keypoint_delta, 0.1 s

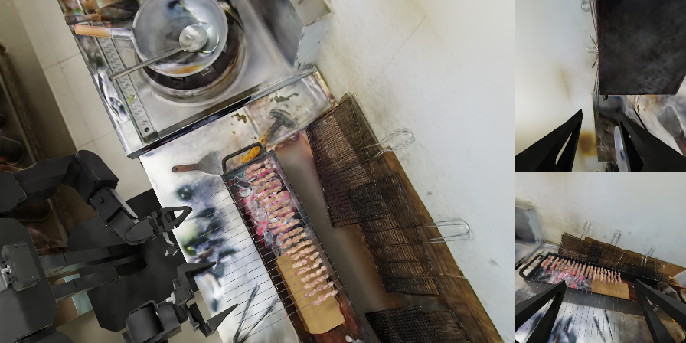R -83 755 -129, 85 33 41, 51 -29 -81, 99. L -227 1038 48, 89 0 45, -2 100 3, 53. Camera 1289, -1 99 16, 100 1 0

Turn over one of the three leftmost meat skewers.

L502498502500490499498505500
